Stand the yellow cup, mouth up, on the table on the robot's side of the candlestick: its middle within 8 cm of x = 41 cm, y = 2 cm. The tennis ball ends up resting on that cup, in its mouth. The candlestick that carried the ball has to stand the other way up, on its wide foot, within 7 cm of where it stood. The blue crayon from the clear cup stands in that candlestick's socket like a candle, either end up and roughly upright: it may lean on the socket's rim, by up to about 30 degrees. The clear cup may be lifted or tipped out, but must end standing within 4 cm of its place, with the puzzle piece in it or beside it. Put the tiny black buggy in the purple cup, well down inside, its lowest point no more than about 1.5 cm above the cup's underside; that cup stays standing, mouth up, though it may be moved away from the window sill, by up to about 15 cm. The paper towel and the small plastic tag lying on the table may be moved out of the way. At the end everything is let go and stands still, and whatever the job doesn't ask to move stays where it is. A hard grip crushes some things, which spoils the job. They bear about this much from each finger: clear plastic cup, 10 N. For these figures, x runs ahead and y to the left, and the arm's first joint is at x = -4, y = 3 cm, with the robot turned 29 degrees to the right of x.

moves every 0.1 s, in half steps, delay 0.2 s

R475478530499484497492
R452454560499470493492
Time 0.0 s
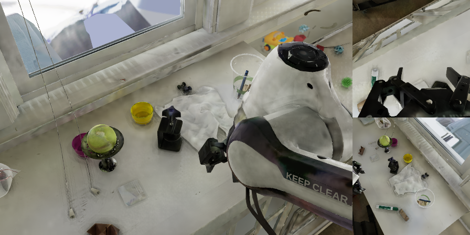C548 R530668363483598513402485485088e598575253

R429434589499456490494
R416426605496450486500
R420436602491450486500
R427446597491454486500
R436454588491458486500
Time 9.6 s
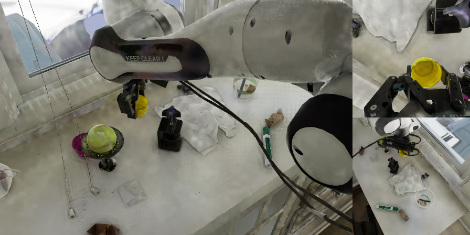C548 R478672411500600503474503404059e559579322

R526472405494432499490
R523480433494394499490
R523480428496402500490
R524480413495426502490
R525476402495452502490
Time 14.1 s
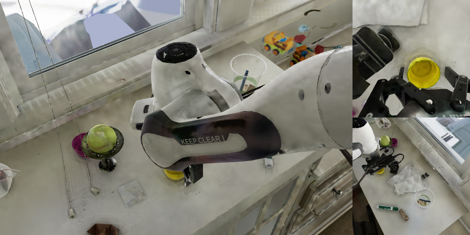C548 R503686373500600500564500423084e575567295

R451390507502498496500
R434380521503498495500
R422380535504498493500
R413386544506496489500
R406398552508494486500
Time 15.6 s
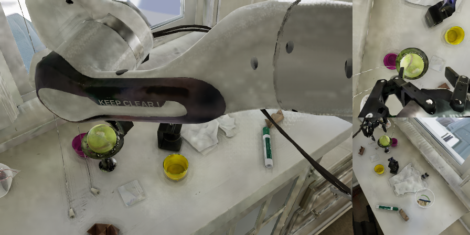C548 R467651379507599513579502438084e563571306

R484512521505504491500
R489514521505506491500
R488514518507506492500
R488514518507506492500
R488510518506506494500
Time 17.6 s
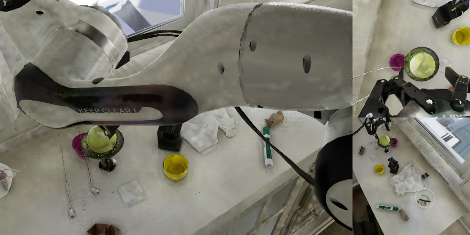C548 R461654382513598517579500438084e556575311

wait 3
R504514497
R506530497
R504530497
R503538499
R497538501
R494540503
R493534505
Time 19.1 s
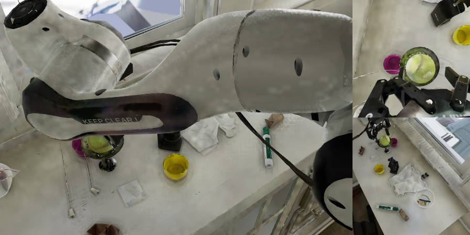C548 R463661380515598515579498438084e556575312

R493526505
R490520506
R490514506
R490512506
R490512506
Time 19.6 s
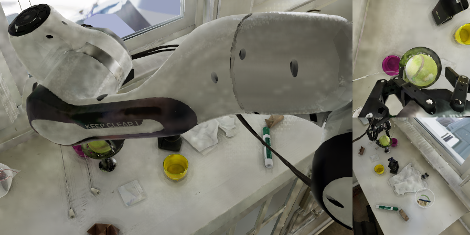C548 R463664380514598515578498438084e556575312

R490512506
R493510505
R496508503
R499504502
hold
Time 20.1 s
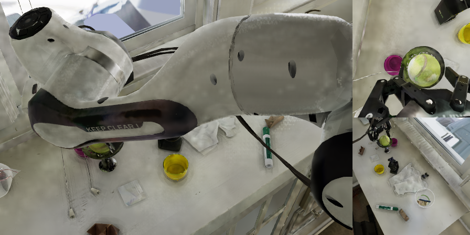C548 R462665381513598517578500438084e556575312

hold
hold
hold
hold
hold
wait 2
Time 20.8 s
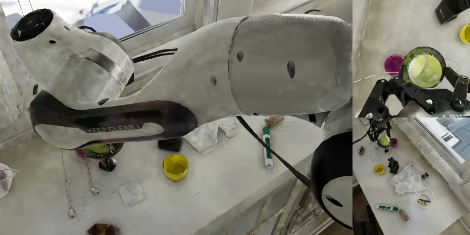C548 R462666381512598517578501438084e556575312

hold
R500498500500498500460
R500498500500498500460
R500498500500498500460
R501498498500498500460
R501498498500498500460
R501498498498498499460
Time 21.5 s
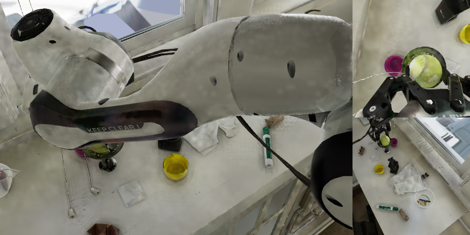C548 R462666381512598517578501438063e556575312

R501498498498498499460
hold
hold
hold
hold
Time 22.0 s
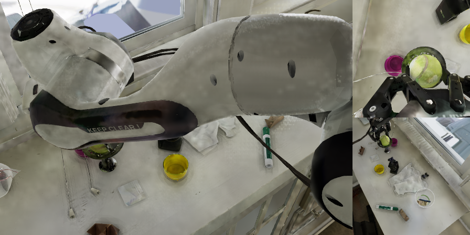C548 R462666381512598517579501438063e556575312

R503470499
R504444500
R526428498504496497490
R547422493505492496490
R573442487508486493490
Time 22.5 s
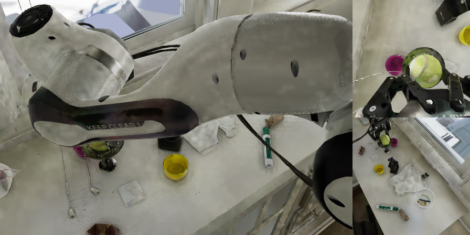C548 R462663382512598518579501439063e557575311

R594464485509482491490
R601484482509480491490
R605506482511480492490
R604520484514478494490
R599526485514480496490
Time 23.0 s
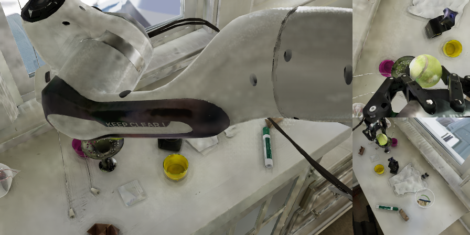C548 R473654381514596523585500447063e564570303

R597536484514480496490
R595542483515480497490
R593546484514480499490
R588550484514480499490
R578546485512482499490
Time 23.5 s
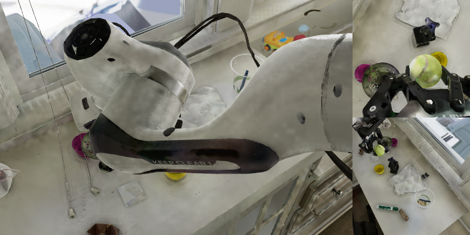C548 R489660378515594531591499458063e574567292

R567540489512484499490
R548526492508488502490
R531524496505492503490
R518522501504496505490
R510522503504498505490
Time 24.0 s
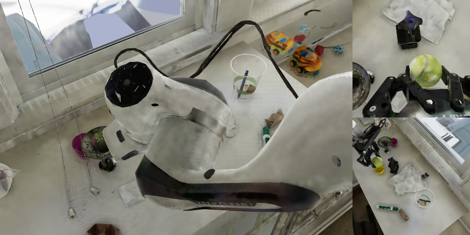C548 R501669375514592537594498467063e580566284

R506522506
R503518506
R501512507
R498512508
R496514507504502505490
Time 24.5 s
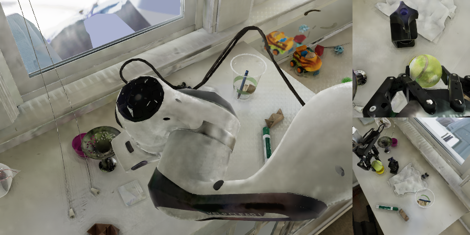C548 R503673375514592538595498470063e581566283

R493518508504502505490
R493514508503504504490
R492510507502504505490
R491506509502504505490
R489504508502504505490
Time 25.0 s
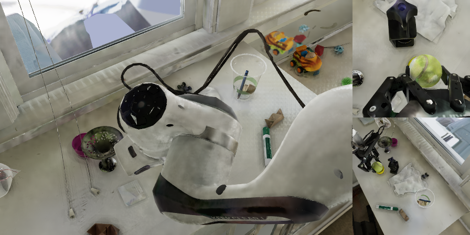C548 R504676374514591538596498471063e581566283

R492502507502504505490
R492502507502504505490
R492502507502504505490
R494502506
R498502504
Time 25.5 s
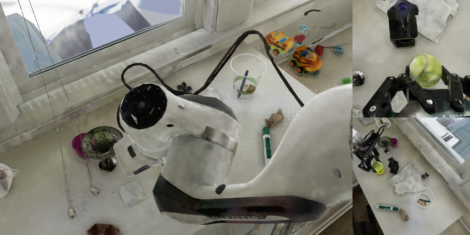C548 R503676375513591539595499470063e580566283

hold
hold
hold
R497498496
R497498496
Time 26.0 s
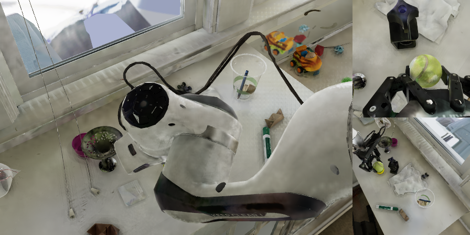C548 R503676376512591539595501469063e580566284

hold
hold
hold
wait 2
R502498501501500498515
R502498501501500498515
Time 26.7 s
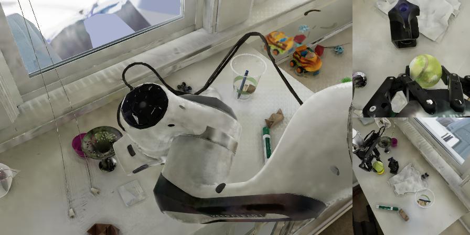C548 R503676375512591539595501469063e580566284

R500496500501500498515
R501496498500500500509
R499470497503498499500
R498444495
R495432488512490499500
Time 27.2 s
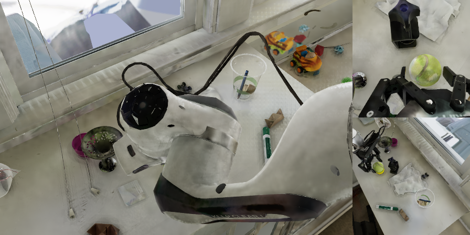C548 R503676375512591539595501469078e581566284

R493428480516482500500
R491444470524472497500
R491460461531466496500
R487476457536462497500
R484486455538460500500
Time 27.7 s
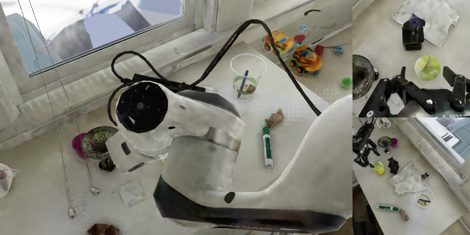C548 R499665374507587549597505477078e585567278

R474496459540462501500
R467504464540462501500
R456516476540462501500
R446526487539462503500
R434538496538464502500
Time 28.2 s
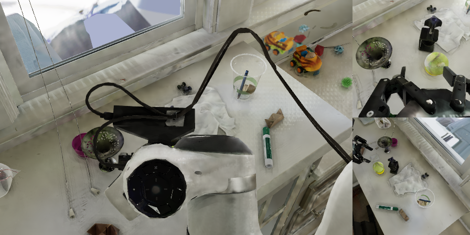C548 R491662367492572569600507504078e588568269

R427548501533466502500
R436548502522476501500
R428546507517478502500
R423538508516478504500
R424534514516480504500
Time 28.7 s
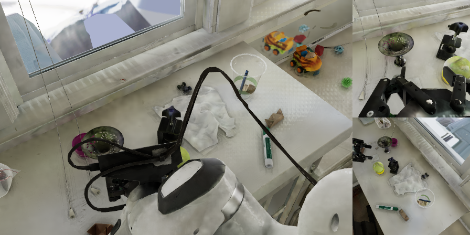C548 R481668366476553581596503527078e579569266

R434530512512486504500
R446528516507490504500
R455524521504494502500
R463522523
R468520521501498503500
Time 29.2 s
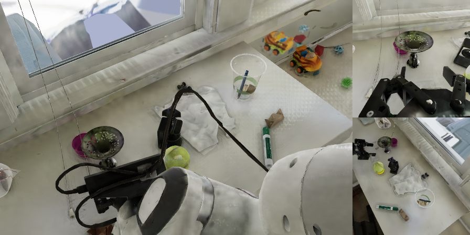C548 R472673367466544583592500538078e572568277

R472518519
R474516518501498503500
R477514517
R477514517502498501500
R482510513
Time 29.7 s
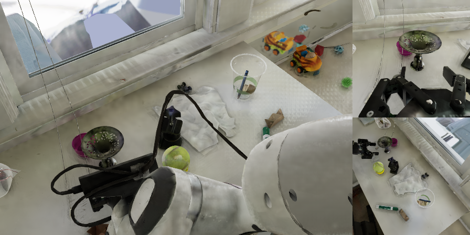C548 R468675370464543583592500540078e569568285

R486508509
R488506505
R491502504
R493502505
R493500505
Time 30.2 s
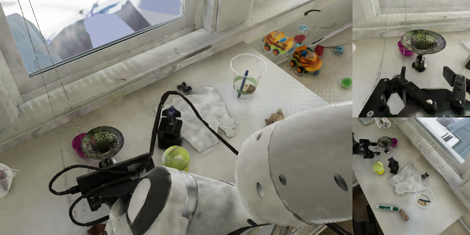C548 R467677371463542583591499541078e568568289

R494502506
R495502504
hold
hold
hold
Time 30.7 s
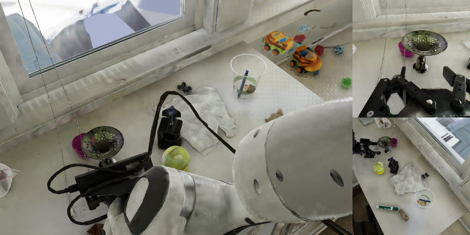C548 R466677372463542583591500541078e567568290

hold
hold
hold
R496506516500500500473
R488514535500500500473
R487516532500500500476
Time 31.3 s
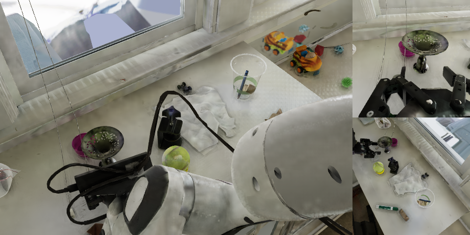C548 R465677372463542583591500541076e567568292

R485524537497500501486
R482528538496500500495
R482528538
R487524529
R490522527
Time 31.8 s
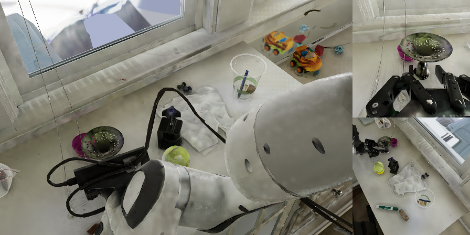C548 R463678377462541583591500541050e566569299

R492520523
R493518521
R495518522
R495518522
R495518522
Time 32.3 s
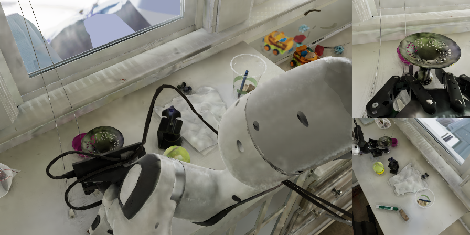C548 R461681381462541583591502541050e564571306

R497516519
R498514512
R500512509
R502510505501500494500
R503508506501498494500
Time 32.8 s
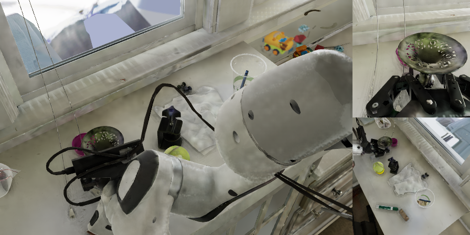C548 R460682384462541583591503540050e564572310

R504508505501498494500
R503508504
R500506500
R498504499
R497500496
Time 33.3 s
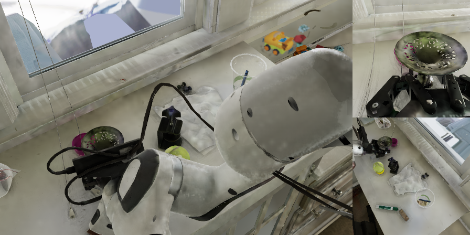C548 R460683385463542583591501540050e564572311

hold
hold
hold
hold
hold
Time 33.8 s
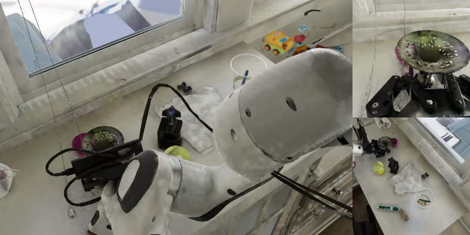C548 R460683385463542583591500541050e563573311

R500500500500500500460
R500500500500500500460
R500500500500500500460
R500500500500500500462
R500500500500500500472
R501500498500500500476
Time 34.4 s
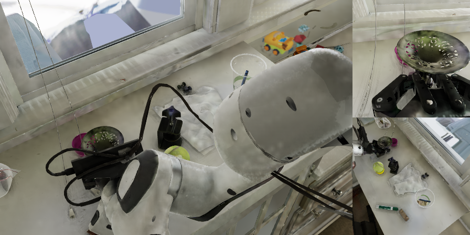C548 R460683385463542583591500541026e564573311

R501500498500500500476
R501500498500500500476
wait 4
R504476500498502504490
R510452503497504505490
R524426511492510514490
R539402516490516522490
R552390521490520531490
R561384522491522534490
